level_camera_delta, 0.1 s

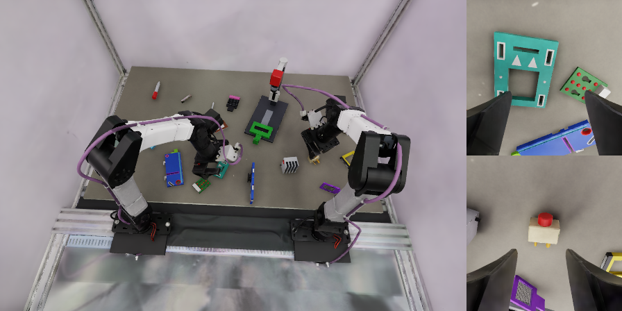R 338 811 469, -12 97 19, 88 2 47, 56. L -75 819 408, 35 92 -16, -22 -9 -97, 87. Camera 869, 1 87 49, 100 -2 0

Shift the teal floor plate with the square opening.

R500500500500500500501 L525487515505519485501
